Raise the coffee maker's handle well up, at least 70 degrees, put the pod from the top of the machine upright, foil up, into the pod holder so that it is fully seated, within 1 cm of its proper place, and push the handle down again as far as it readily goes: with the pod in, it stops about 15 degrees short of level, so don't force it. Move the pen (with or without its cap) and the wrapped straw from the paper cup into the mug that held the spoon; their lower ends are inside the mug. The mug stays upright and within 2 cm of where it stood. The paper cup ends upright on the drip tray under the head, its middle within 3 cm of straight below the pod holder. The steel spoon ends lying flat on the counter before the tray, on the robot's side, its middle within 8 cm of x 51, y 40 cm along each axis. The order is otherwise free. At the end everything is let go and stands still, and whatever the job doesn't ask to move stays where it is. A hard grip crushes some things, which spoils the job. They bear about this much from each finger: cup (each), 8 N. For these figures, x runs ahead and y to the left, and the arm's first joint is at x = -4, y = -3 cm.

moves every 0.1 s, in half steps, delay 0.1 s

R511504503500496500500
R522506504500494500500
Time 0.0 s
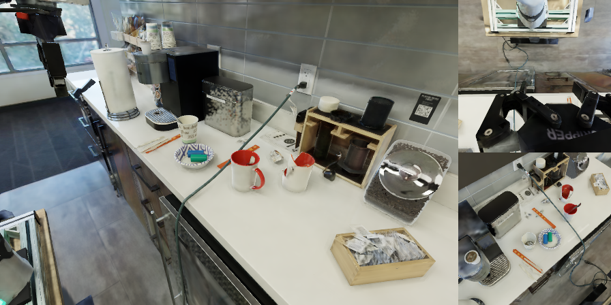C532 R408542378493599492436502577088e332491298

R553514509498486501500
R581520512498478501500
R617528520498468501500
R642532525496460501500
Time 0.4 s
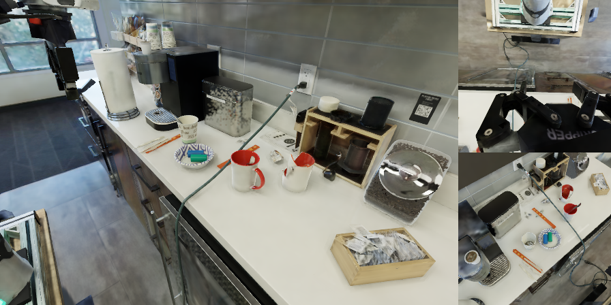C532 R414545378494599491431502573088e335489301

R661534531495456504500
R670534535493452504500
R675534537493452504500
R678534539492452502500
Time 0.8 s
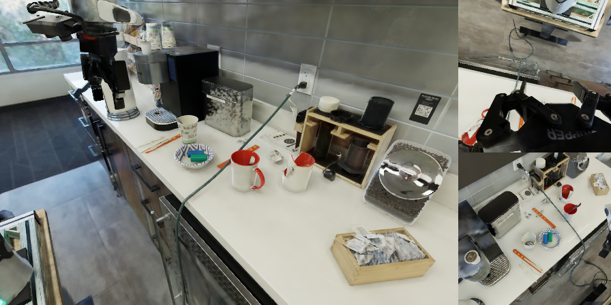C532 R435551381495599489417502556088e348482310

R678534541494450502500
R680532540494450502500
R680532538494450502500
R682532537494450500500
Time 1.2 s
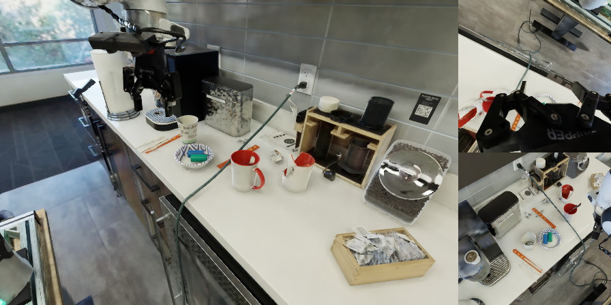C532 R459558386496599486406502535088e366479324

R683532537492450500500
R685534536492450500500
R687534536492452500500
R689536535494452500500
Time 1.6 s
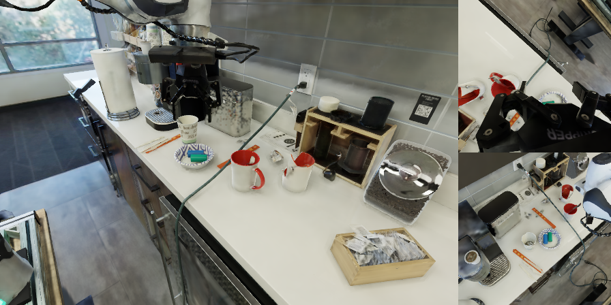C532 R483565390499599483401501511088e383482338

R682538531494454500500
R673540530496456501500
R646542523498462501500
R624544520501466502500
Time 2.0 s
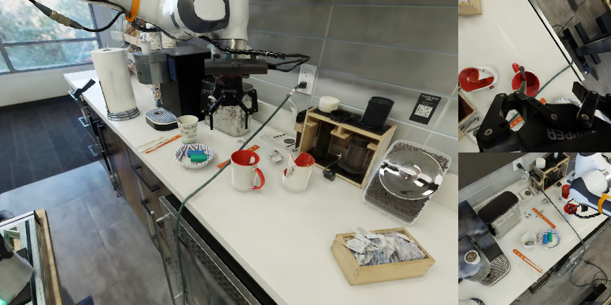C532 R506572393503598479401500488088e399490350

R591536517503474501500
R570526516504480501500
R547508515506488500500
R530498516506492500500
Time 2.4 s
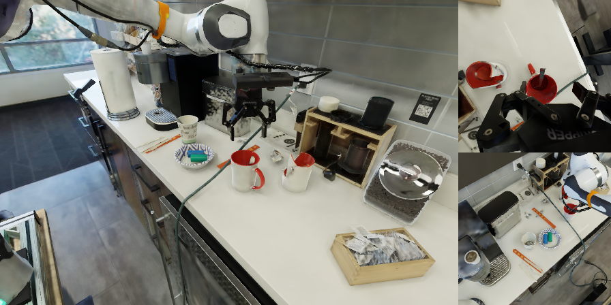C532 R518579393504597477403499476088e408498355

R521490514506496500500
R515490514506496500500
R512492513506498500500
R510494512506498500500
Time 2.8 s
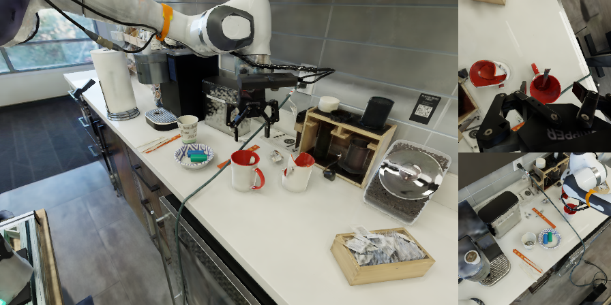C532 R520579394505597477403499474088e409499356

R509496508
R506498505
R503500503
hold
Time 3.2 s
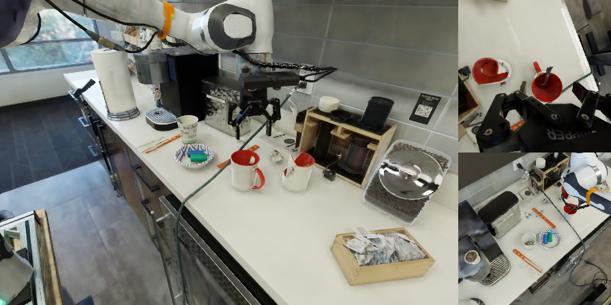C532 R521578395505598480404500474088e410500356

hold
hold
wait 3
R496516489500494500460
R493534477500486500460
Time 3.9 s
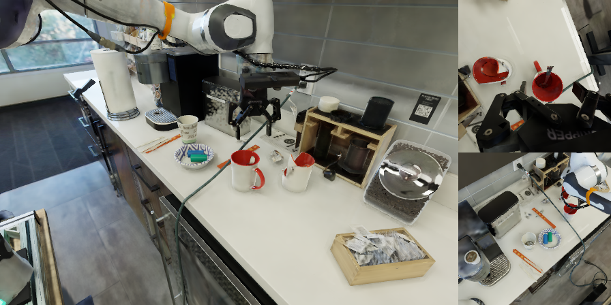C532 R521578395505598480404500473087e410500356

R492548467500482500460
R486554462500484500463
R482538468500488500472
R480530475499492498481
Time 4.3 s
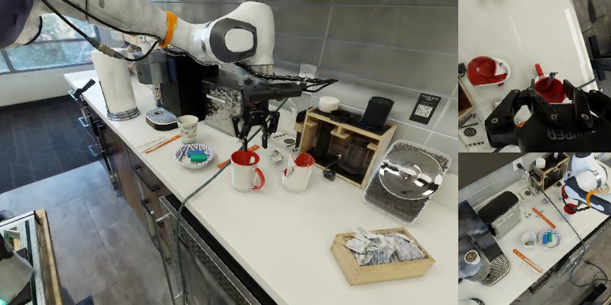C532 R522585392506598481406499467052e411500355

R479522481499494498491
R480518483
R483512485
R484510484
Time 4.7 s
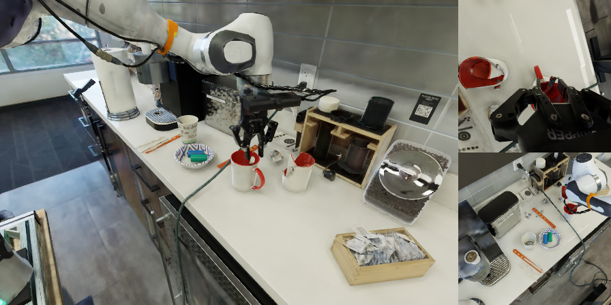C532 R522590391506598481406499465038e411499355

R485510486
R487512485
R487514485
R487514485
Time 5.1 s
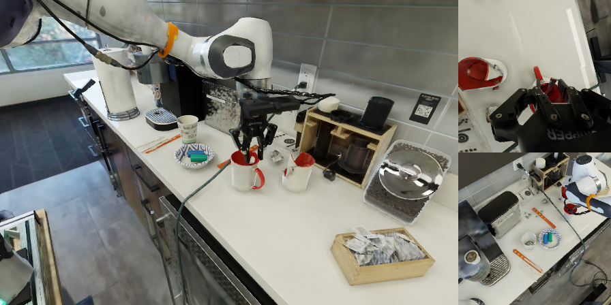C532 R522592390506598481406499465038e411499354

R487510485
R488506487
R488502489
R488500489
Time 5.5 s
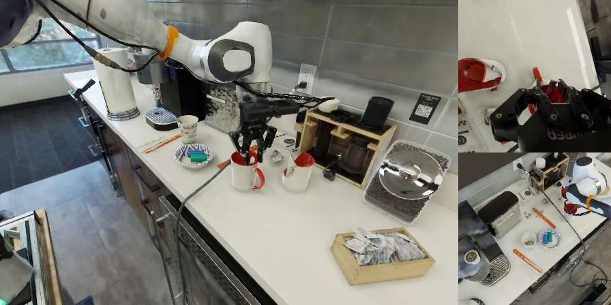C532 R522594390506598481406499465038e411499354

R488498489
R488498489
R491496490
R494494494
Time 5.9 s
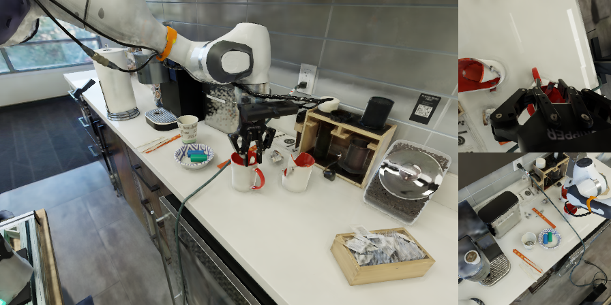C532 R521594389507598481407500464038e410499354

R497496497
hold
hold
R504502501
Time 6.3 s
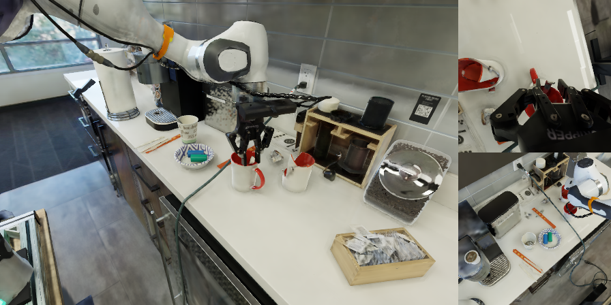C532 R520593388507598481407500463038e409497353

R504502501
R504502501
R504502501
R503502501
R503502501
R503502501
R503502501500500500462
R503502501500500500462
R503502501500500500465
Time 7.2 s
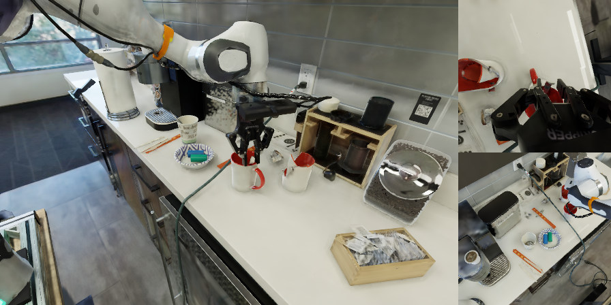C532 R520593388507598481407500463031e409497353

R503502501500500500474
R503502501500500500484
R503502501500500500487
R503502501500500500487
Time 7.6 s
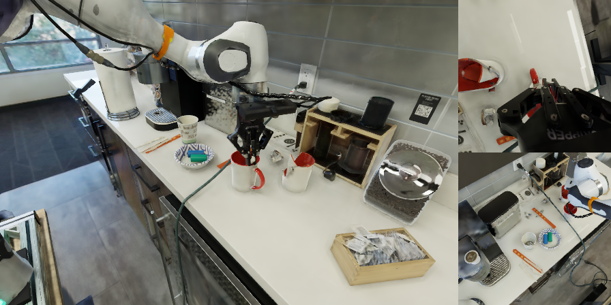C532 R520593388508598481407500463013e409497353

R503502501500500500487
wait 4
R503486497
R506470492
R507450487
R503432484
R498406482
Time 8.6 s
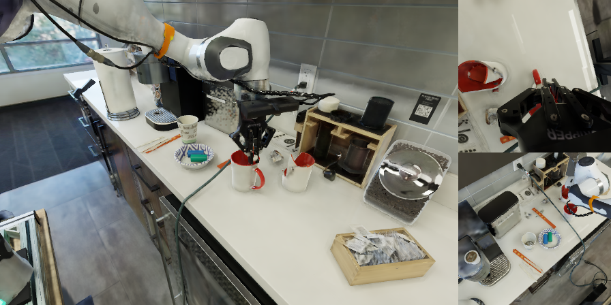C532 R522591388509598482407502464013e409497353

R492384480
R489366478
R486358477
R481358479500498506490
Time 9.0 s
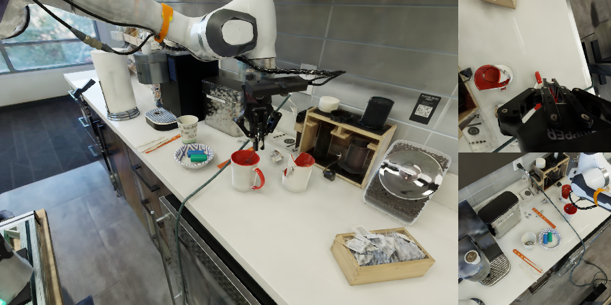C532 R524577386509598481407502464013e408496351

R476362482502498508490
R432396511516498512490
R391428539531496518490
R346462565543496522490
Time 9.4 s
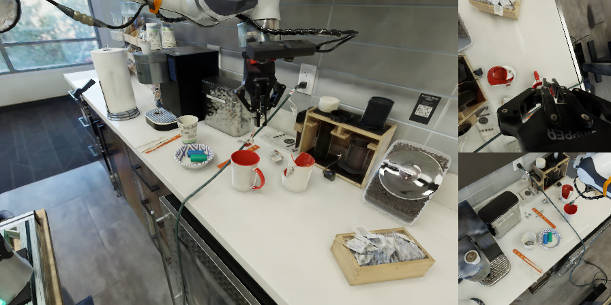C532 R522559385508598484406502465013e405494349

R315484573550496526490
R299494574555496527490
R294500571558496524490
R293502569559498521490
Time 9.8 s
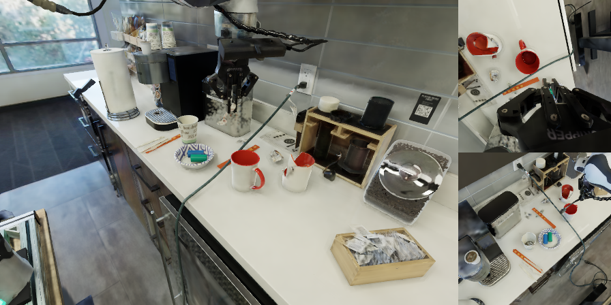C532 R501556398497600507406499465013e395487343

R293504569559498521490
R294510571557498520490
R299514575554498519490
R306524582549498516490
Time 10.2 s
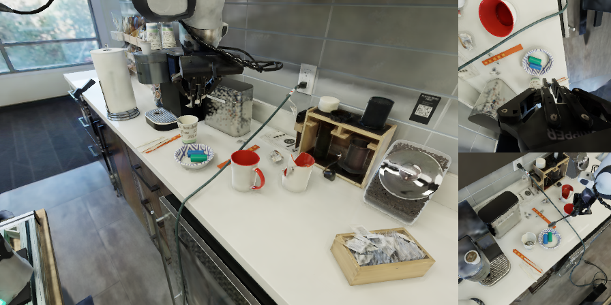C532 R476557412485593534407498464013e380481335

R313530586544500513490
R323540591539500511490
R333546594535500510490
R344556597530500507490
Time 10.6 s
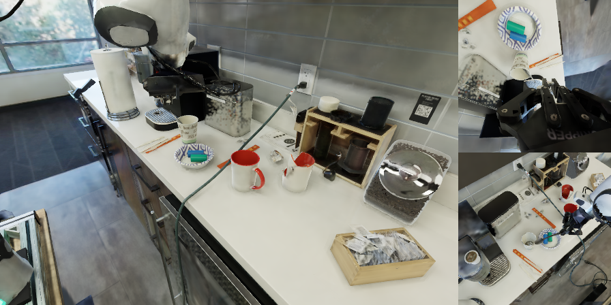C532 R452563428478583552407498464013e370479329

R355562600525500505490
R369570604518500503490
R380576607511500503490
R392582611509500501490
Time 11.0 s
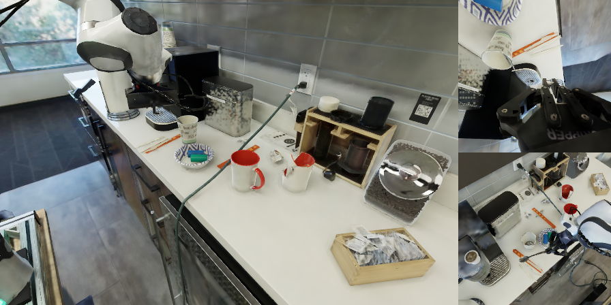C532 R431573445476576560407499464013e367479330

R400588617506500500490
R405594620
R409594625
R417590624
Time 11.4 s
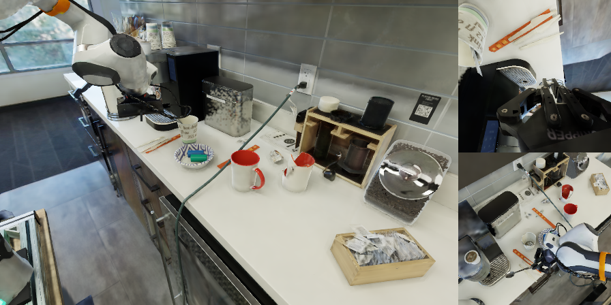C532 R415587462476575561407500464013e371480340

R424586626
R441582606
R455580590
R472564565
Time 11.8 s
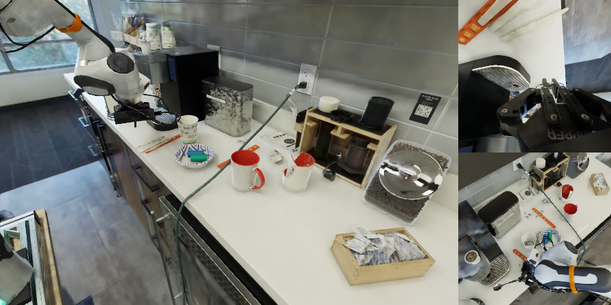C532 R402600478476575561407499463013e377485355

R484548549
R494524533
R498506521
R500494513
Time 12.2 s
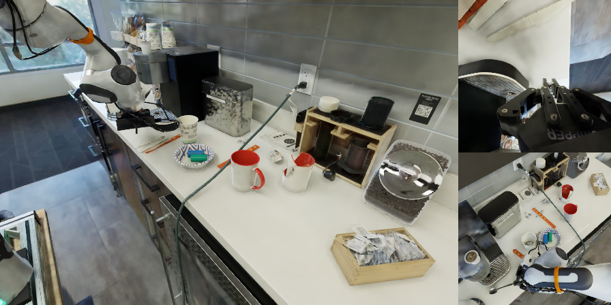C532 R400609485475575561407499463013e381490364

R498490507
R497490505
R495492504
R496492501
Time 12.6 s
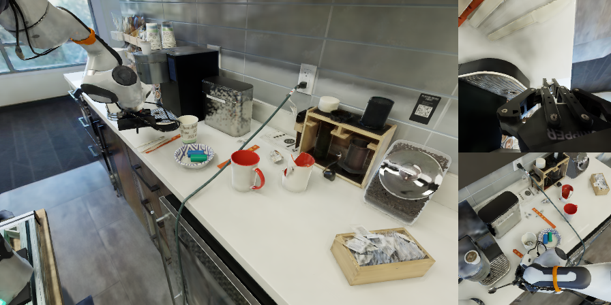C532 R400609486475575562407499464013e381490364

R496494499
R499494498
R501496497
R503496497
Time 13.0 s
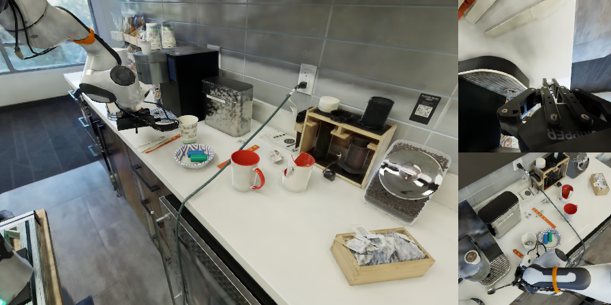C532 R399609486476574562407500463013e381490365

R501496496
R499496496
R497496497
R497498497
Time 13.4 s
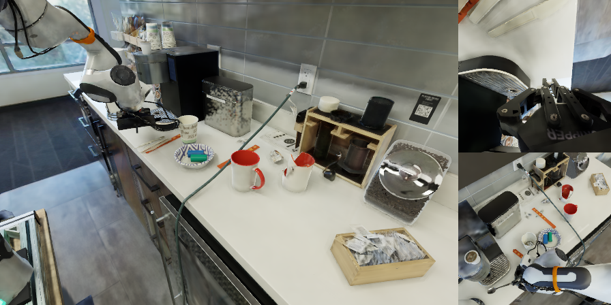C532 R400608487476574563407501464013e381490364

R496500495
R498502494
R498502494
R498518494
R496532495
R496548495
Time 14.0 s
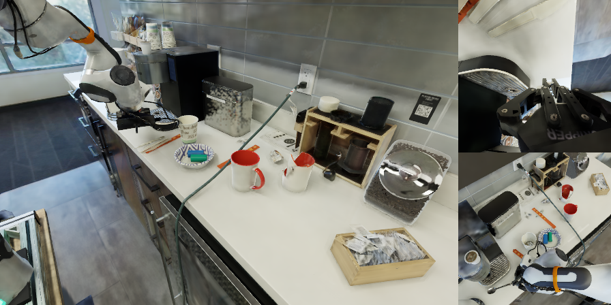C532 R400609486476574563407501464013e381490365

R497562499
R501564502
R502560506
R505550511
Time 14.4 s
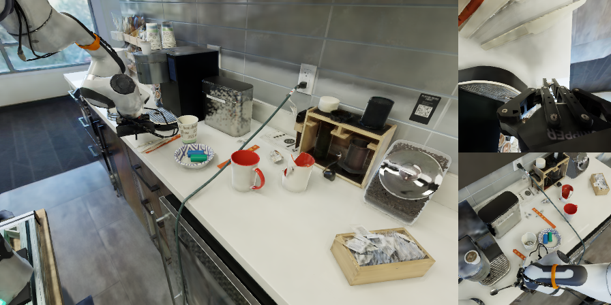C532 R398615484475574562407500463013e382491367

R507542517
R508528520
R508520520
R508512520500502500523
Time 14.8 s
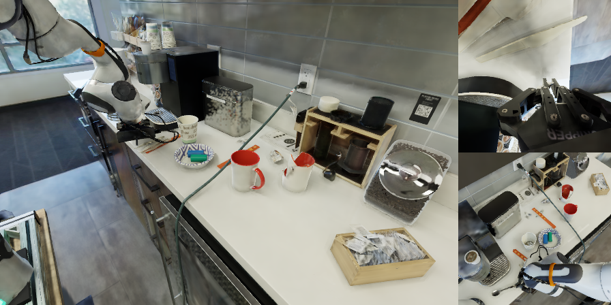C532 R398620483475574562407499463013e383493369

R508510520500502500523
R508510520500502500522
R508510518500502500513
R507512515500502500505
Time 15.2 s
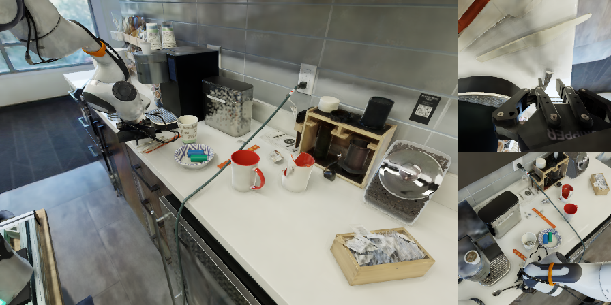C532 R399620484475574562407500463034e383494369

R505510511
R504506505
hold
hold
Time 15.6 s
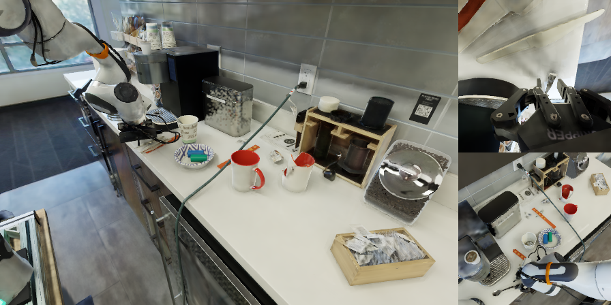C532 R399622486476574562407499464036e385495371

R499496498
R499496496
R497498497
R499498496
R499498496
R499498496
R499498496
R499498496
R499498496
R499498496
R499498496
R499498496
R499498496
R499498496
R499498496
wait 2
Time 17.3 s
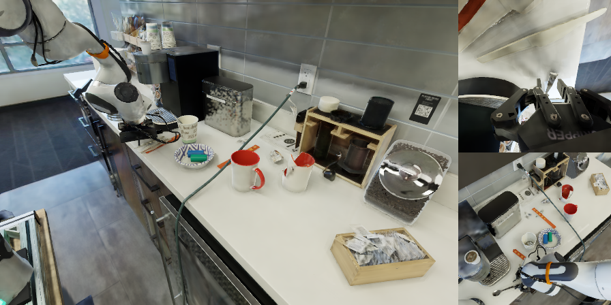C532 R399621486476574562407500464036e385495371

hold
hold
R501480496
R504460492
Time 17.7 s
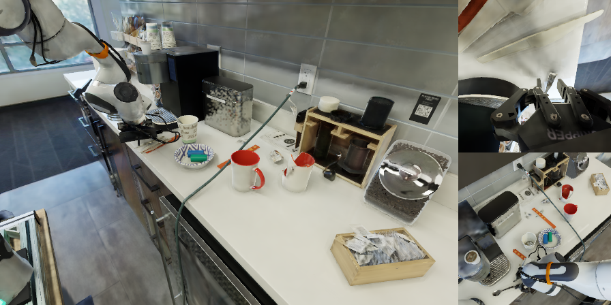C532 R399621485476574562407500464036e384495370

R507434487498500501540
R511416482496500501540
R525396473483498505540
R538384467472496511540
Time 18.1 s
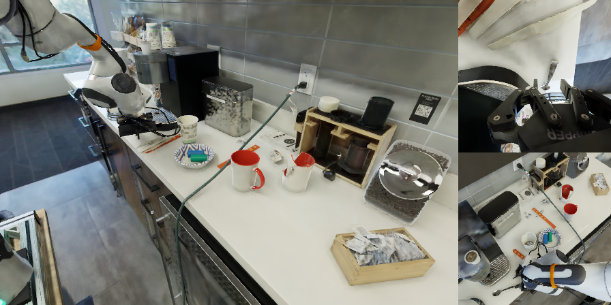C532 R401612485477575562407502464052e382491366

R558374457459506515532
R574370449449518518523
R579388450447536519514
R580410456448548516505
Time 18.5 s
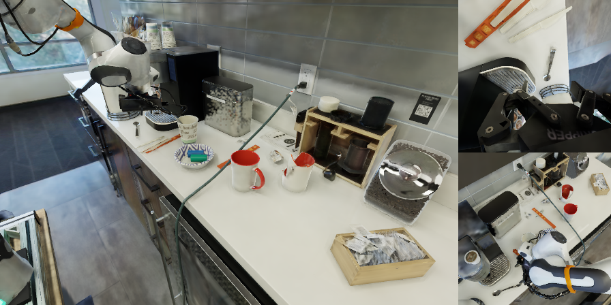C532 R410593479475584548406490467086e379486356

R576440462452556513500
R571460467456562512500
R568472470457566509500
R568474470459566509500
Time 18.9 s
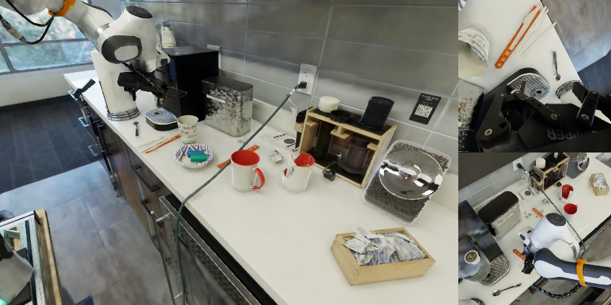C532 R422581473481592535402480498088e378484351

R569476472459568509500
R571476473458568507500
R575484479458568507500
R579492484458568505500
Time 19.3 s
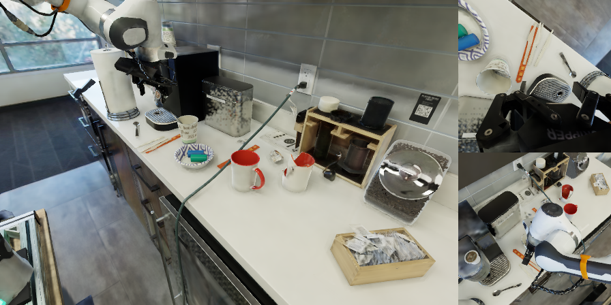C532 R431576467487596524408479534088e379484351

R583504491458568505500
R586512494458570505500
R586520500459566504500
R585524503459562504500
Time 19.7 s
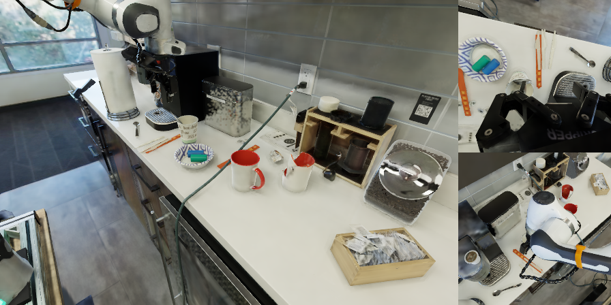C532 R440574463489599511426484565088e383487356

R577524505463554501500
R569524508466546500500
R555520508472536498500
R544516507479528498500
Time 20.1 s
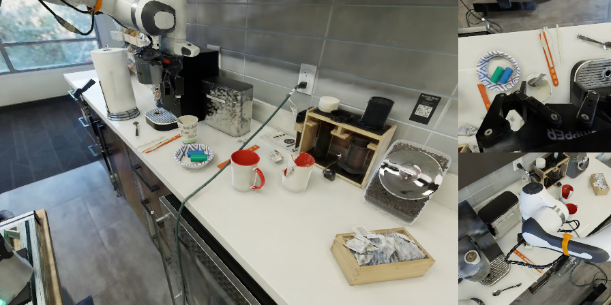C532 R449576462487599501446492584088e389492364

R531512505482518497500
R524510503484512497500
R519508500487508498500
R516510499489506497500
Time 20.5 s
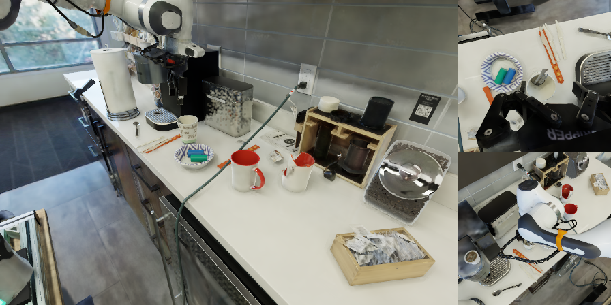C532 R452577463486599498452495588088e391495367

R515510500489504497500
R514510498489504497500
R513510502491504497500
R510506505495502497500
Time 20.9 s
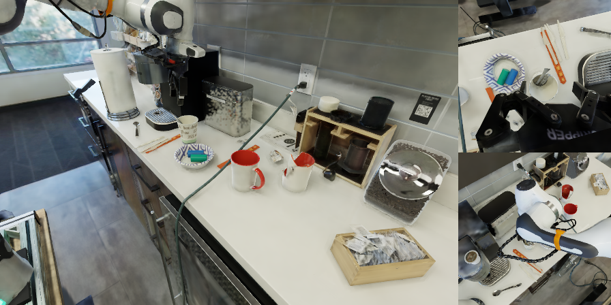C532 R453577462486599495453498588088e392496369

R508500504
R504496501
R501494497
R499496498
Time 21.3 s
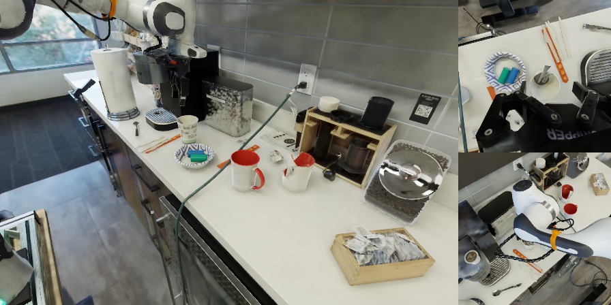C532 R454578463487599493454501589088e393498371

R497498497
R497500497
R497500497
R497500497
R497500497
R497500497
R497500497
R486512490500508500460
R476524484500518500460
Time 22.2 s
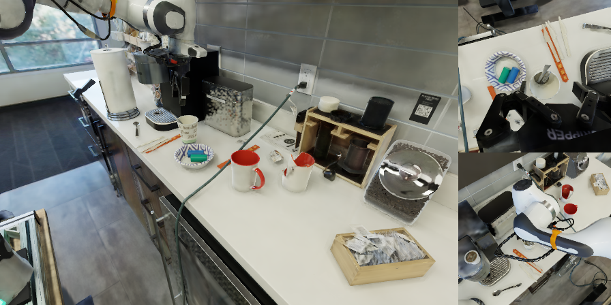C532 R454578463487599493454501589087e393498371

R469534482502522499460
R471538486504522499460
R476526491506516498464
R482526495506510498473
